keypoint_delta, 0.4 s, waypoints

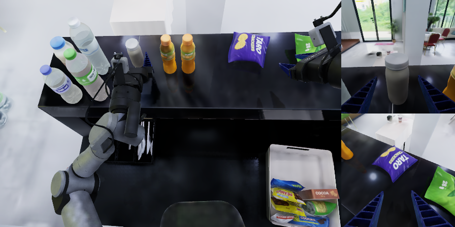R 298 573 396, -37 62 69, 88 0 47, 56. L -180 615 481, 5 5 100, 100 0 -5, 82. Camera 1099, -8 92 39, 100 9 0

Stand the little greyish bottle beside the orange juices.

R500500500496500498504500502 L499500517452501502550500497
